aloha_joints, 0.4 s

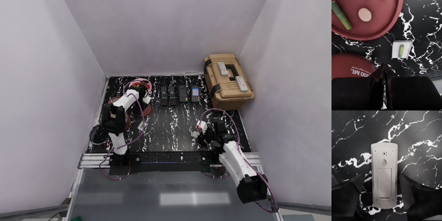R joints 9 36 15 -38 -32 -39, 140 -214 24, 35 57 -74, 85 -53 -1, 68. L joints -17 108 83 -68 -1 15, 291 228 71, -4 2 -100, -52 -85 0, 0. Camera -179 32 952, 50 0 -86, -1 -100 0
[-0.298, 1.885, 1.446, -1.183, -0.016, 0.262, 0.00, 0.151, 0.633, 0.266, -0.663, -0.559, -0.689, 0.74]

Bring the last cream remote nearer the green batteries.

[-0.298, 1.885, 1.446, -1.183, -0.016, 0.262, 0.00, 0.143, 0.649, 0.257, -0.636, -0.554, -0.702, 0.69]
